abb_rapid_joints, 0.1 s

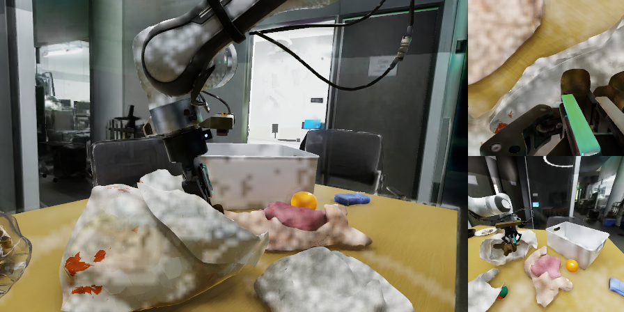R joints 11 13 4 -110 -13 107 -22, 524 91 89, -23 -23 -95, -66 75 -2, 17. Camera 84 489 294, 68 -72 -15, -72 -69 5
MoveAbsJ [11.1,13.3,3.7,-109.8,-12.6,107.2,-21.8], vmax, fine, tool0;
g_MoveTo 17.2;

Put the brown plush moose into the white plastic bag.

MoveAbsJ [10.2,12.1,3.6,-115.9,-9.8,120.4,-21.2], vmax, fine, tool0;
g_MoveTo 0.0;
